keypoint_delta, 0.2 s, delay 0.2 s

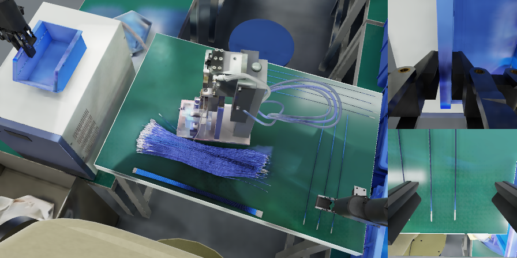R 372 900 185, 7 98 20, 95 -1 -32, 76. L -454 770 593, -1 100 -1, 95 1 -32, 12. Camera 938, 0 91 42, 100 0 0

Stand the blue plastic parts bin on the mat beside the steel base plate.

R497502500494499501503500499 L538498503494499506515500498
